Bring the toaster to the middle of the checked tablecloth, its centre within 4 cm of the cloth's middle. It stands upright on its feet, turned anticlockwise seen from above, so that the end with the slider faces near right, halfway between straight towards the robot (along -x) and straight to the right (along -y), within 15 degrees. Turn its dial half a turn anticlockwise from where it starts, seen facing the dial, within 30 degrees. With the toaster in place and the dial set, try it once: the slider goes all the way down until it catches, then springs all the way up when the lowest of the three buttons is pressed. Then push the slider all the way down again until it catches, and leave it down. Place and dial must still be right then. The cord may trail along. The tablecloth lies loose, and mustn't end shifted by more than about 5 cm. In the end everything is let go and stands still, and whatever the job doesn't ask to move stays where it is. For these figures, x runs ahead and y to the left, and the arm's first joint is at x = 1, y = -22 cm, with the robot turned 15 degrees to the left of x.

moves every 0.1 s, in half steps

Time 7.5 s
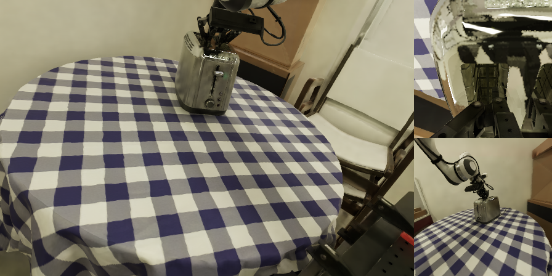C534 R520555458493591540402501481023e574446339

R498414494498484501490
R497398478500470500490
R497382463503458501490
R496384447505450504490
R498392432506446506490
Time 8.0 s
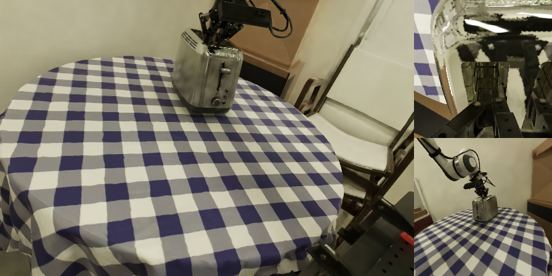C534 R519551453487593534407500464023e580442340

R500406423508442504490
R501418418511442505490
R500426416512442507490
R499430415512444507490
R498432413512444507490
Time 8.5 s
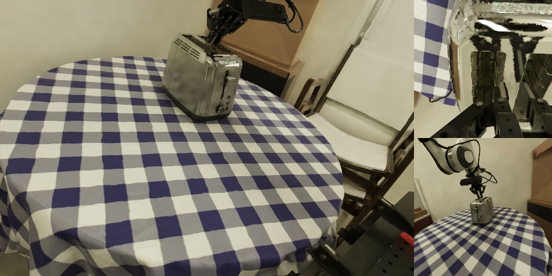C534 R518545443474592529423498436016e590433338

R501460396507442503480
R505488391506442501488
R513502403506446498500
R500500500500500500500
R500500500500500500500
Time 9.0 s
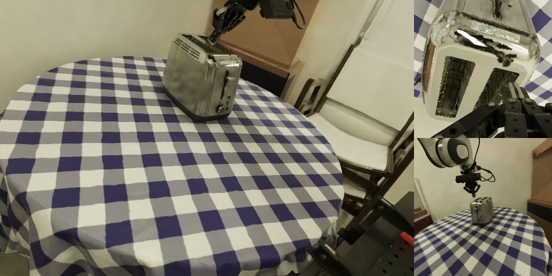C534 R517542432467592521441497419000e598428336

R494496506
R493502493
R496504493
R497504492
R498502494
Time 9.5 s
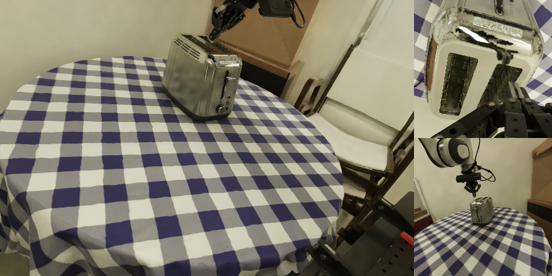C534 R516542432466592521440496420000e597428336

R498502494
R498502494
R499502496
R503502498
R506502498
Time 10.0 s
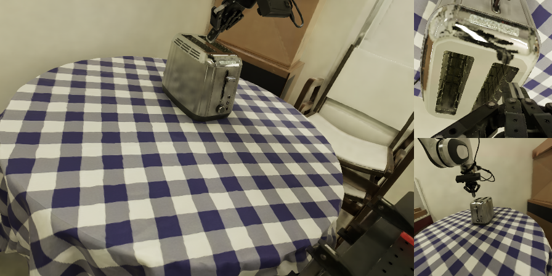C534 R515542432466592521441496419000e597428336

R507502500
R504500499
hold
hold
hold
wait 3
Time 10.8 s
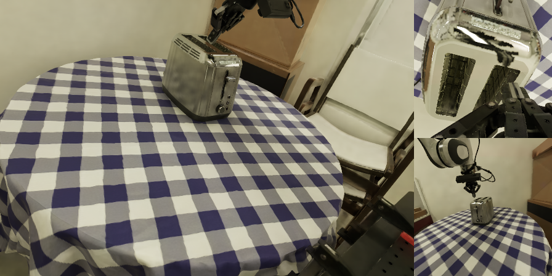C534 R516542432467592521441497419000e597428336

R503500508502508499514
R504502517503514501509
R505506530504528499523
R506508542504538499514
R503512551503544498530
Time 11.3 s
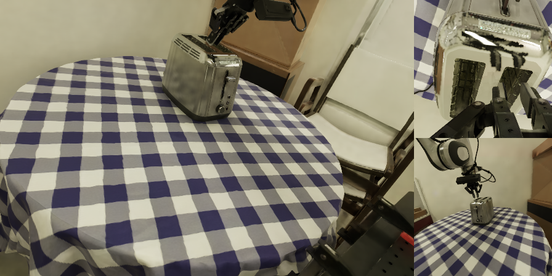C534 R518544435470592526431498427024e593429335

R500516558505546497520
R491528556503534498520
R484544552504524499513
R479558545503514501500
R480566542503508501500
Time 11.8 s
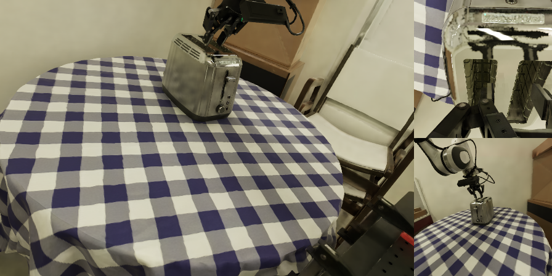C534 R518547441476592532420500440046e586432335

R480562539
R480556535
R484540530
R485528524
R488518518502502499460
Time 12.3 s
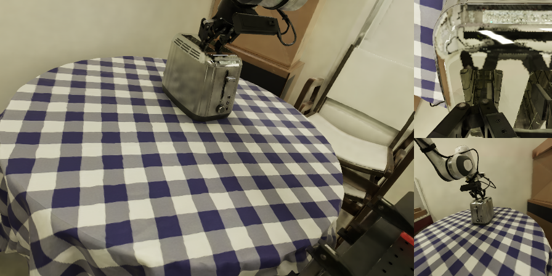C534 R517553444476591533419500441045e584437339

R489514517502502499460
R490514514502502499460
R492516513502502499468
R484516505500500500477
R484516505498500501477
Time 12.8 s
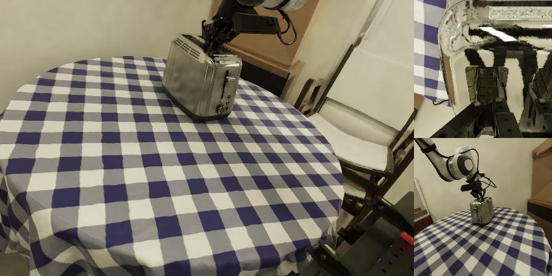C534 R517553445477591534419501442023e584437339

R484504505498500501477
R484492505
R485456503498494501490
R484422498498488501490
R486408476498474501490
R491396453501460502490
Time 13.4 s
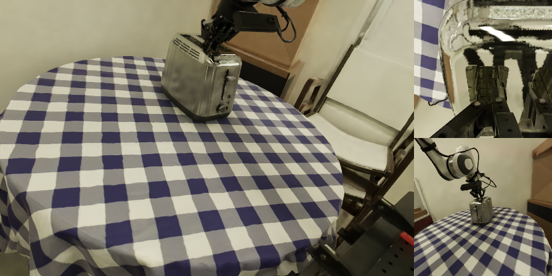C534 R516552444476592531422501437023e586437339

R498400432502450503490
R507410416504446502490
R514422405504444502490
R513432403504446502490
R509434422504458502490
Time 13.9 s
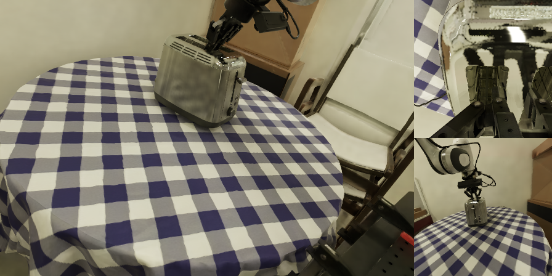C534 R517550430468592520445499417023e596431338

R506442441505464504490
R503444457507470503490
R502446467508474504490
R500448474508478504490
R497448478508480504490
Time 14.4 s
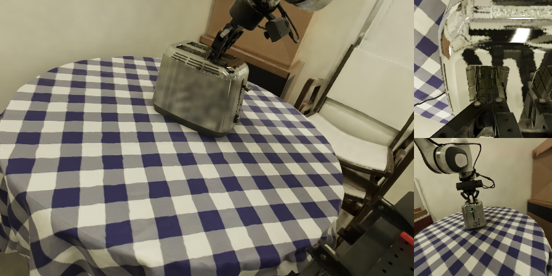C534 R519553423465593514459499409023e601430338

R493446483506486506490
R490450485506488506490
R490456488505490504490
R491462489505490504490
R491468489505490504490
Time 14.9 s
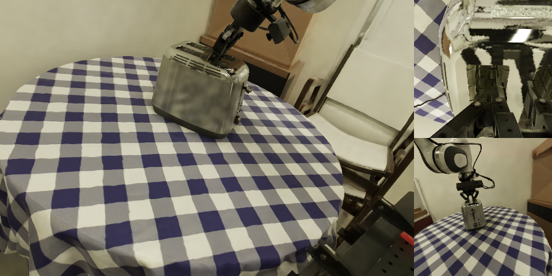C534 R519553422464592513463499407023e602430338

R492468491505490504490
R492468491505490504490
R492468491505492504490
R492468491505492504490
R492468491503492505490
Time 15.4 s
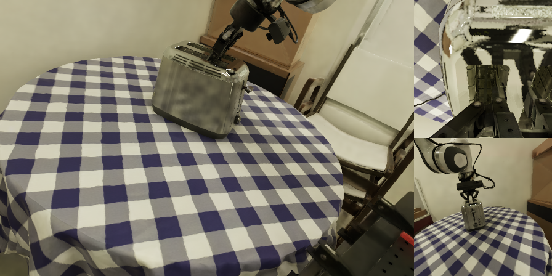C534 R518553421464592513464500407023e602430338

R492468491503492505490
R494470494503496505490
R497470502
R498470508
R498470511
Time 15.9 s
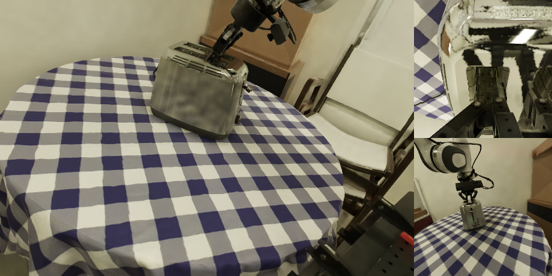C534 R517552419462592512468499405023e604429338

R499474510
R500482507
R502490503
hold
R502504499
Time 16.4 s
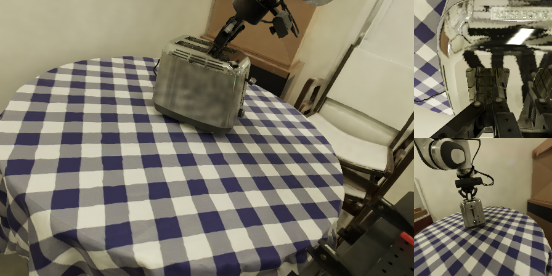C534 R518548420462591514467501406023e604427336

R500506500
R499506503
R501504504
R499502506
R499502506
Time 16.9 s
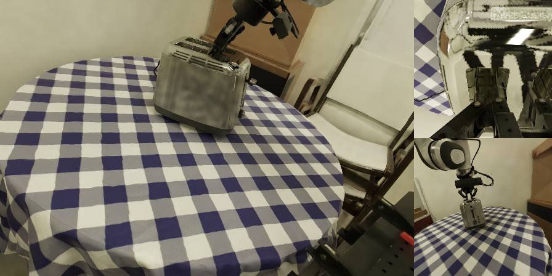C534 R518549420462591514467500406023e604427336

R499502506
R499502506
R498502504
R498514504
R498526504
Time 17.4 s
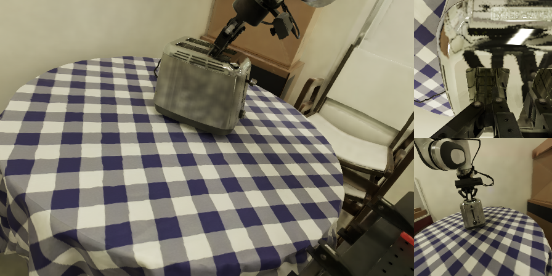C534 R518549420462591514466500406023e604427337

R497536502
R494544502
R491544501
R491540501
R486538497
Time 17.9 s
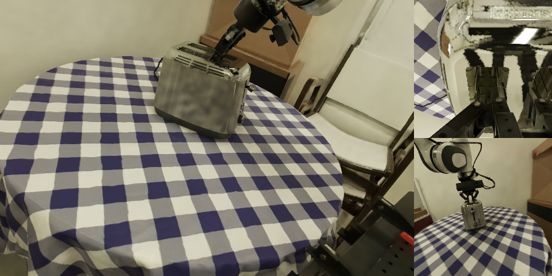C534 R519552421462591515465500406023e604429338

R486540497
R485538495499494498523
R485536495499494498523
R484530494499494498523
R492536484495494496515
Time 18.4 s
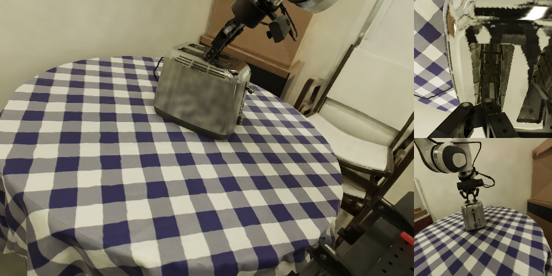C534 R517549424460590518465503406044e603429338

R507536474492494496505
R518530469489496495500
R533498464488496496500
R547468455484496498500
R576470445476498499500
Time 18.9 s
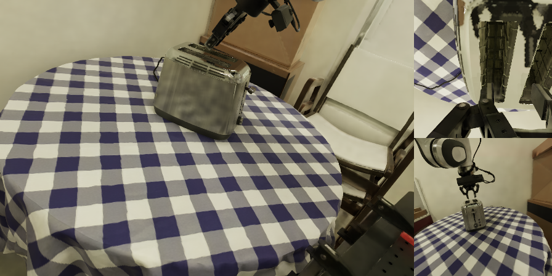C534 R517542425458589519464502407046e606427336

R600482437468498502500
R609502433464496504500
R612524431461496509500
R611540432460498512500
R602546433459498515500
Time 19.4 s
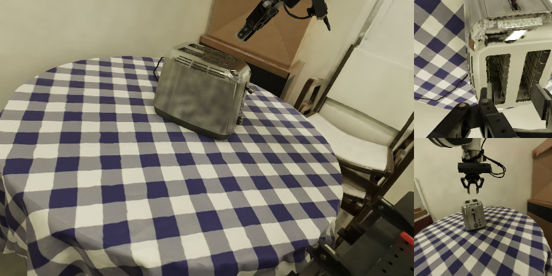C534 R535535422453588506460486409046e618421330

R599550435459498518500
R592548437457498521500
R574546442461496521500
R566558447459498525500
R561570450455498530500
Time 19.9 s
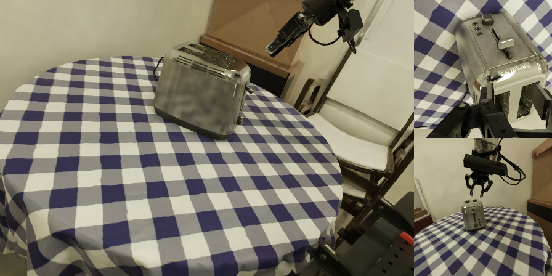C534 R553538416446584492458465416046e628422329

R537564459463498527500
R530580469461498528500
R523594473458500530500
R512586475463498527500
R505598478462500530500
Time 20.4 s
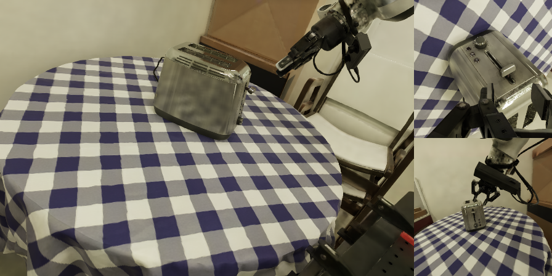C534 R561548415437575480459446426046e637431335

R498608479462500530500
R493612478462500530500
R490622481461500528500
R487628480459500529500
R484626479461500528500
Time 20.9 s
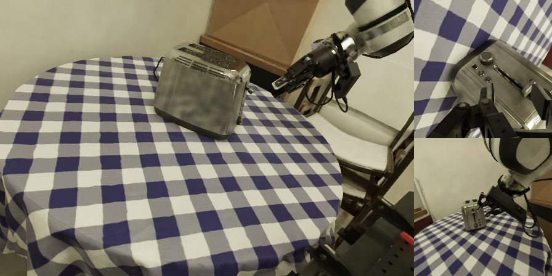C534 R563562415427562471464429439046e643447344

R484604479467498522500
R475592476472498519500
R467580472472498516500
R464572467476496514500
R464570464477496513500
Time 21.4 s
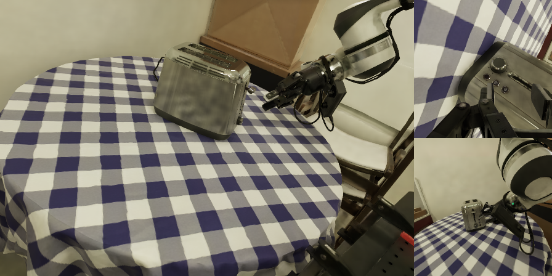C534 R560572417422553467469421447046e644461350

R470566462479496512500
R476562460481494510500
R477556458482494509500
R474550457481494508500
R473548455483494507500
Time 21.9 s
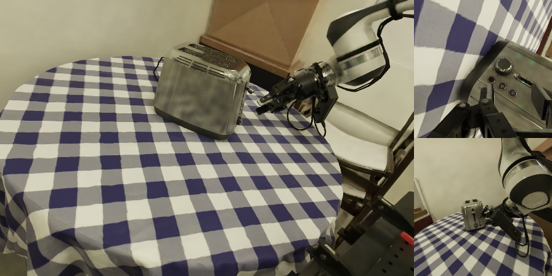C534 R557575417420549466471418450046e643466351

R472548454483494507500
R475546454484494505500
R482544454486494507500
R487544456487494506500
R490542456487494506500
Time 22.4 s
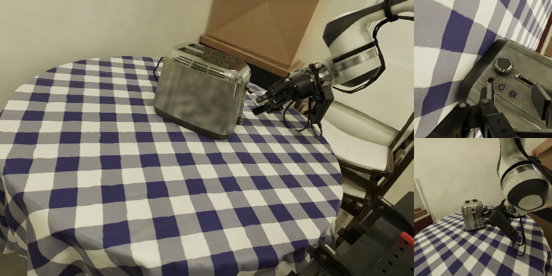C534 R555576417420548465471417452046e642468352

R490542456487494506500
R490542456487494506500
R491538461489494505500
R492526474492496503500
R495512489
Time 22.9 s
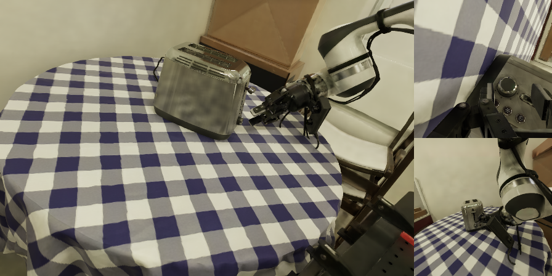C534 R554582411419544461474414457046e641472353

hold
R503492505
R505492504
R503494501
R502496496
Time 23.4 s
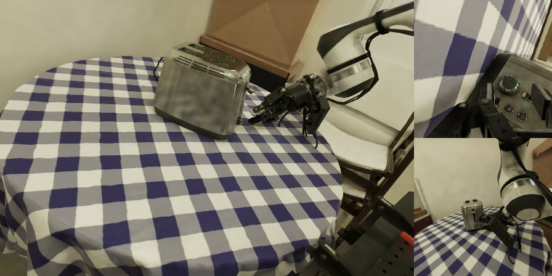C534 R554581412419544460475414456046e641473353

R501496494
R501496494
R496502491
R490506485502502499500
R485510481
R483514482502506499500
R481516486502508499500
R483514489503508498500
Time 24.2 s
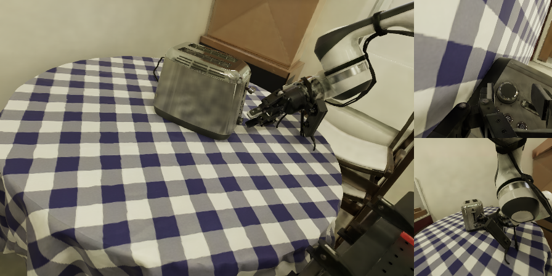C534 R551583409419543460475413457046e640473353

R485512491503508498500
R485510491503508498500
R485510491502508499500
R487506494502508499500
R492502498502506499500
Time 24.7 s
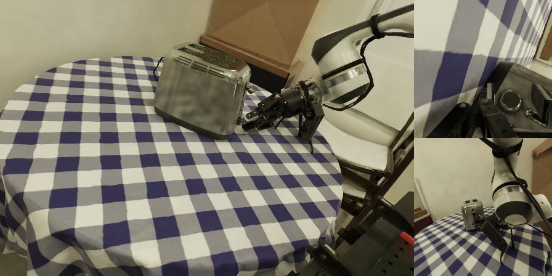C534 R549585407418544462474414457046e640473353

R494500502504506499500
R495498503504506499500
R495498503
R496498501
R496496501
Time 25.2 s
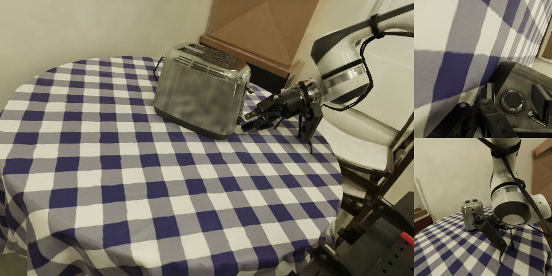C534 R549585407418545464472414456046e641472353

R497496499
R500496500
R503496501
hold
hold
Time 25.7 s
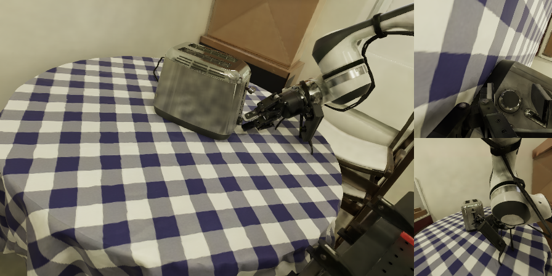C534 R549585407417545465472414456046e642471353

hold
hold
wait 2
R500502500499498498460
R500502500499498498460
R500502500499498498460
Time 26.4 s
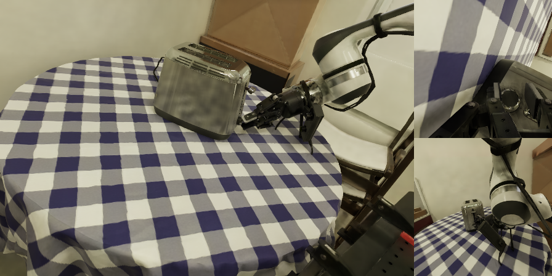C534 R549585407417545465472414456028e642471353

R500502500499498498468
R499502498514496493476
R500504500530494487476
R502506499544492480476
R503508501554492476490
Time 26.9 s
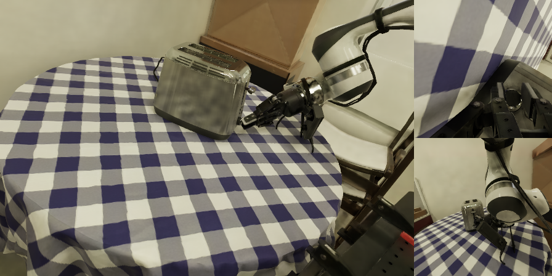C534 R549585408420552470469422446024e641467352

R503508501557492474490
R503508501560492475490
R503506501558494476490
R503506501558494476490
R503506501558494476490
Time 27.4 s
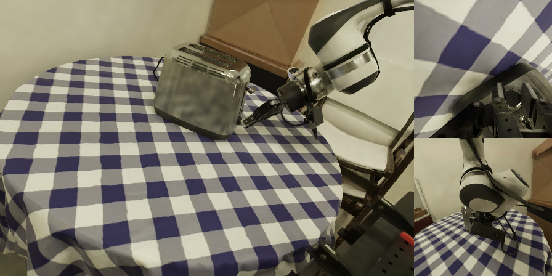C534 R550586408430571488462450422024e640456349

R503506501557494477490
R503506501557494477490
R503504501555494478490
R503504501555494478490
R503504501555494478490
